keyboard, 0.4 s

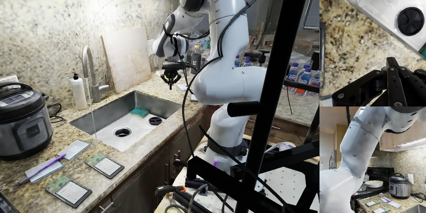R 67 507 1205, -1 100 0, -100 -1 -1, 0. Camera 577, 0 47 88, 100 0 0

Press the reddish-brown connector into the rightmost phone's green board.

> d104 r1 w27 e6 l1 x1
